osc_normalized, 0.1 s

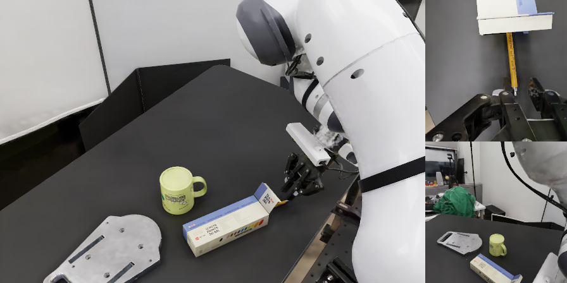R 321 -338 38, 29 45 -84, 86 -51 2, 27. Camera 58 344 851, 45 -59 -67, -80 -60 0

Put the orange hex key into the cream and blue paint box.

[-0.004, -0.012, 0.002, 0.062, -0.030, 0.002, 0.23]
